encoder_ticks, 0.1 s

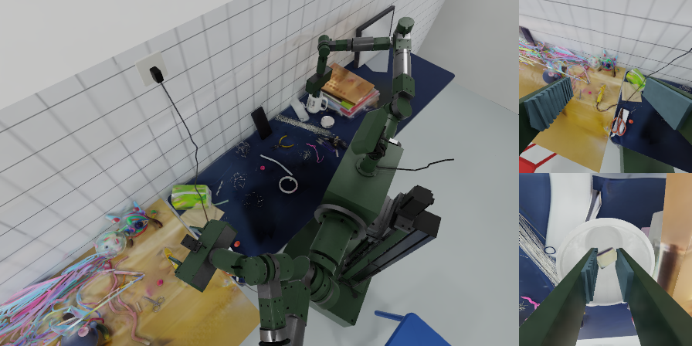R joints 29 22 -33 -97 97 85 41, 378 -587 99, -1 -5 -100, -27 -96 6, 20. L joints -129 23 76 -142 -105 74 -57, 338 482 445, 77 1 -64, 4 -100 3, 86. Camera 51 574 1162, 27 -45 -85, -86 -51 0
2378,2303,1668,948,3156,3011,2517,20,581,2308,2910,436,849,2894,1395,86

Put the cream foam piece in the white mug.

2361,2310,1660,947,3144,2996,2526,0,581,2308,2910,436,849,2894,1395,86
